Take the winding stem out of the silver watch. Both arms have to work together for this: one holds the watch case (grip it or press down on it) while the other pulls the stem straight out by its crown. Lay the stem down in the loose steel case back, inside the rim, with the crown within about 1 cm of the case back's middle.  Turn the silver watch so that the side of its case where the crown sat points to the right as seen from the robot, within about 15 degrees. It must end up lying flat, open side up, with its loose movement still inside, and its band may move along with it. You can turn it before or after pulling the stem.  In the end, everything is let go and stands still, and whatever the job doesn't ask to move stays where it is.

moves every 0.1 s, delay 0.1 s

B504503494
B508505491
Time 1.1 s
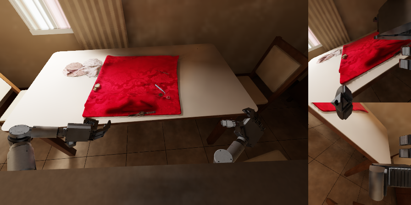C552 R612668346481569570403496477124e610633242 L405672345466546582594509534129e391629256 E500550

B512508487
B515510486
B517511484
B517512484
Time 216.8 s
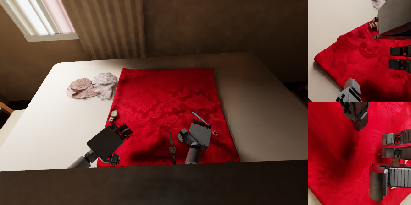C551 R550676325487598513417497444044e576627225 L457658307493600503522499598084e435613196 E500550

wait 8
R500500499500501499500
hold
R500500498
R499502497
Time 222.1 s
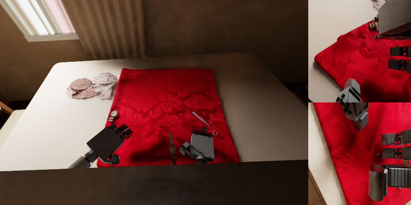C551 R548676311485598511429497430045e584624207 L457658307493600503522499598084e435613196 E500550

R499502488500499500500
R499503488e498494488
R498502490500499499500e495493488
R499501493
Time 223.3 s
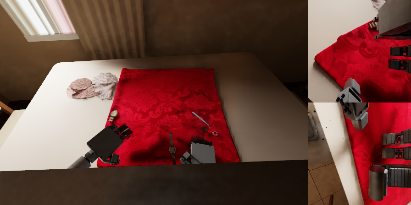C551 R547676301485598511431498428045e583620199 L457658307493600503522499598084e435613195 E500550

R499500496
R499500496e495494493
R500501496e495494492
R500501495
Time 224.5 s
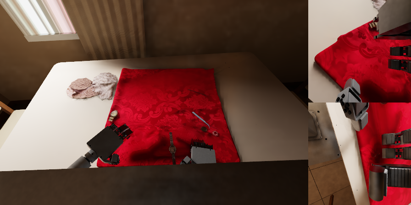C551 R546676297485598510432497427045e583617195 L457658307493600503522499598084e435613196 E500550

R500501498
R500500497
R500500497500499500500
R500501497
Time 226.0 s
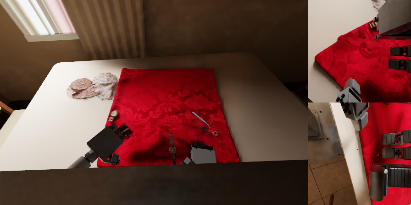C551 R546676296484598510433497426045e583616193 L457658307493600503522499598084e435613195 E500550

R500493500
R500492500
R502496502503499499485
R505500504505499498485
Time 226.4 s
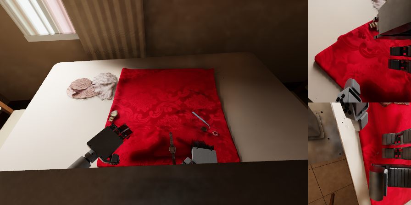C551 R546674295484598510434497425027e584616193 L457658307493600503522499598084e435613196 E500550

R508502505506500496490
R509502507507500496486
R507502506506499497500
R507502505506499497486
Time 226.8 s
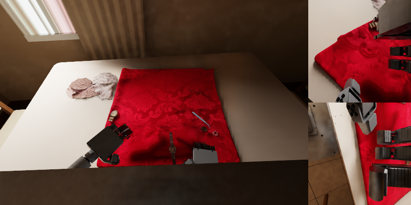C551 R549675297488598519434507425013e587619195 L457658307493600503522499598084e435613196 E500550

R507502505506500497485e501504505
R507501505505500497500e499503505
R505501503504500498500
R504501503504500498500
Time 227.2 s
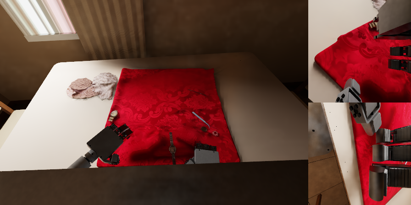C551 R551676299491596526435514426000e588620198 L457658307493600503522499598084e435613196 E500550

R505502504503500498500
R505502504503500498500
R504502503503500498500
R503501503503500499500
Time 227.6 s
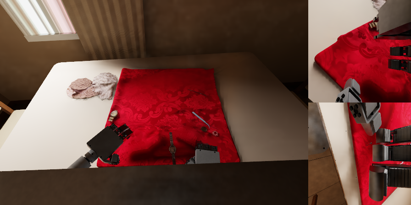C551 R553677300494595530435519426000e589622200 L457658307493600503522499598084e435613196 E500550

R503501503503500499500
R502501502
R502501501
R502502501501499499500
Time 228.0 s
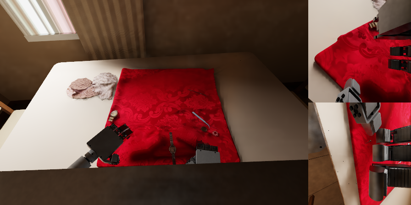C551 R554677301495594533435522427000e590623202 L457658307493600503522499598084e435613196 E500550

R502502502
R501502502
R501502501
R501502501
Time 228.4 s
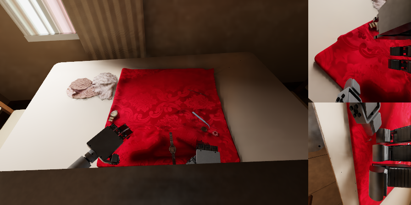C551 R555678302495594533436523426000e590623203 L457658307493600503522499598084e435613196 E500550

R501502501
R501502501
R502501501501500500500
R501501501
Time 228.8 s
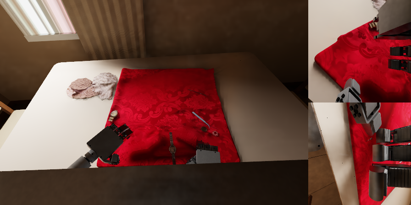C551 R555679302495594534436523427000e590624203 L457658307493600503522499598084e435613196 E500550

R501502501
R501502502
R501502501
hold
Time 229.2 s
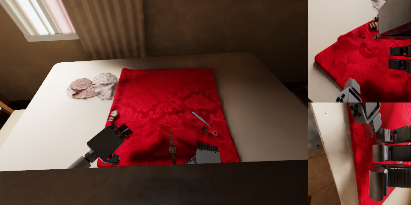C551 R555680302495594534436524427000e591624204 L457658307493600503522499598084e435613196 E500550

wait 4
R501500501
R501500502500501500500
R501501502
R501501502
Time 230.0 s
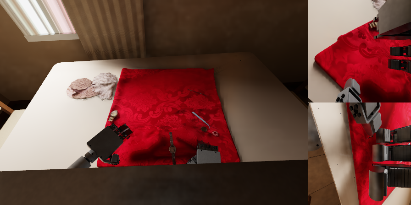C551 R556680303496594534436524427000e591624204 L457658307493600503522499598084e435613196 E500550

R501501502
R501502501
R500502500
R500502500
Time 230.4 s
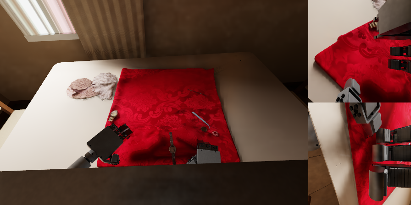C551 R556680303496594534436524427000e590625205 L457658307493600503522499598084e435613196 E500550

R500502500
R500502500
R500502500
R500500500
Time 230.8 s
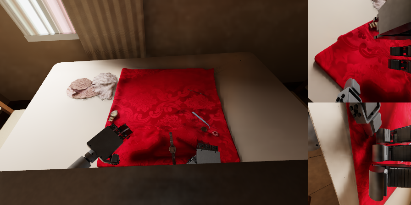C551 R556681303495594535436524427000e590625205 L457658307493600503522499598084e435613196 E500550

hold
hold
hold
hold
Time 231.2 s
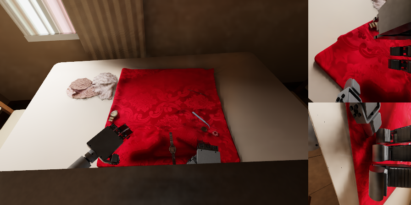C551 R556681303496594535436524427000e590625206 L457658307493600503522499598084e435613196 E500550

hold
R500502500
R500504499500499500500
R501502498500497500500
R501500498500497500500
R502500498500498500500
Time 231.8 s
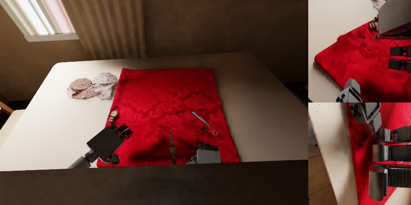C551 R556681303494593535438524426000e592625205 L457658307493600503522499598084e435613196 E500550

R502500498500498500500
R501501498500497500500
R500501499500493500500
R500500500500489499500
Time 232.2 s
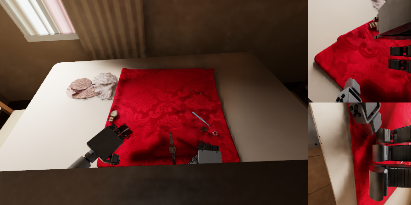C551 R557681303492593535442524422000e598625205 L457658307493600503522499598084e435613196 E500550

R500501500500485499500
R500502500500484500500
R501502500500484500500
R501502500500484499500
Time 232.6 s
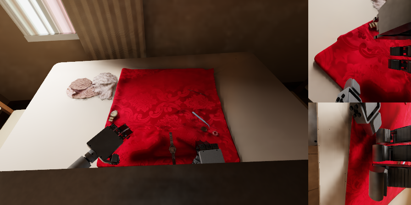C551 R556681303483593532461524411000e611625206 L457658307493600503522499598084e435613196 E500550

R500500500500484498500
R501500500500483499500
R501500500500485499500
R501500501500488499500
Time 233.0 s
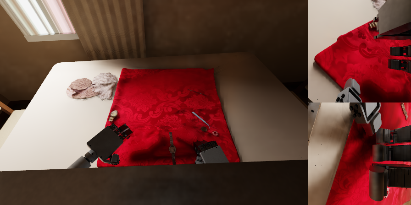C551 R556681303477593528483524404000e625624211 L457658307493600503522499598084e435613196 E500550

R501500501500494499500
hold
hold
hold
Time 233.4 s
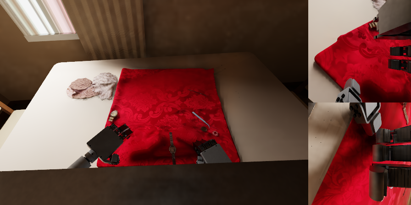C551 R557681303477594526489524404000e631623214 L457658307493600503522499598084e435613196 E500550

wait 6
R499500500500498501500
R499500500499496501500
R499501501500490500500
R499502500500485500500
R500501501500484499500
